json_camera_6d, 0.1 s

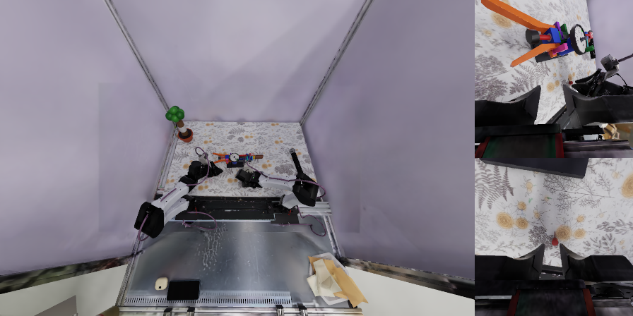R 67 171 974, -10 -1 100, 99 -13 10, 37. L -129 86 954, 64 -31 71, 70 -14 -70, 50. Camera 972, 0 -50 -87
{"right": {"position": [0.067, 0.171, 0.974], "rotation": [-0.134, -0.991, -0.020, 0.986, -0.135, 0.096], "gripper": 0.037}, "left": {"position": [-0.129, 0.086, 0.954], "rotation": [-0.319, -0.939, -0.131, 0.703, -0.142, -0.697], "gripper": 0.050}}

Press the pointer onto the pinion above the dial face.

{"right": {"position": [0.071, 0.175, 0.989], "rotation": [-0.146, -0.989, -0.013, 0.985, -0.147, 0.089], "gripper": 0.036}, "left": {"position": [-0.129, 0.086, 0.954], "rotation": [-0.319, -0.939, -0.131, 0.703, -0.142, -0.697], "gripper": 0.050}}
